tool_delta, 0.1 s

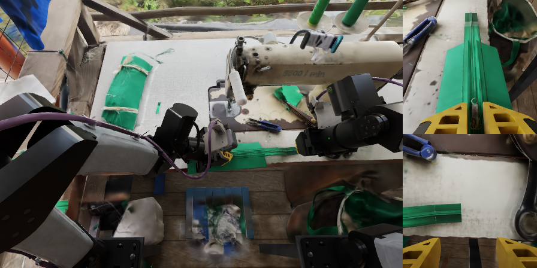R 289 500 230, -2 96 28, 100 0 9, 43. L 70 524 218, 86 50 10, 12 -1 -99, 8. Camera 566, 0 88 47, 100 0 0

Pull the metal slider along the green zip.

R493509470500499499524 L485489467503496499498
